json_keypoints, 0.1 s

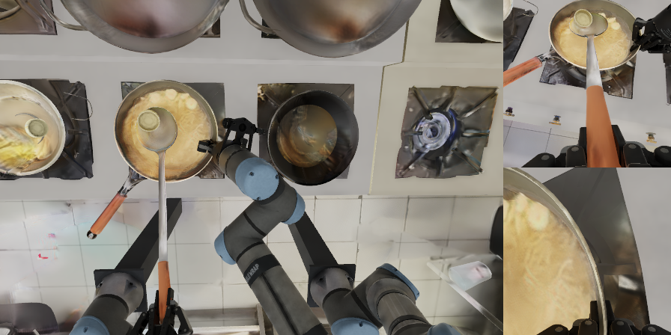R 510 34 54, 10 36 -93, -24 -90 -37, 8. L 198 131 295, 57 5 -82, 21 -97 8, 25. Camera 626 -35 861, -23 -5 -97, 1 -100 5
{"right": {"points": [498.1, -8.9, 165.1, 513.4, 46.7, 58.9, 506.5, 21.3, 48.4]}, "left": {"points": [130.0, 124.7, 394.1, 202.7, 109.1, 297.2, 193.2, 153.2, 293.6]}}

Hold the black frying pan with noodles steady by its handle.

{"right": {"points": [498.1, -9.0, 165.1, 512.3, 43.0, 57.4, 507.5, 25.0, 50.0]}, "left": {"points": [74.9, 123.8, 363.5, 159.3, 125.0, 277.7, 157.6, 145.2, 278.6]}}
